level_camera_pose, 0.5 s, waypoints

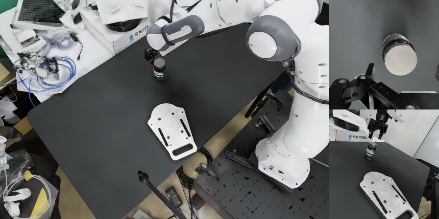R -26 886 733, -1 100 0, -76 0 -65, 84. Camera 1034, 0 89 46, 100 0 0
R493721433499600500424500435084

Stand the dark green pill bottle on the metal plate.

R493723435500600500424500435084
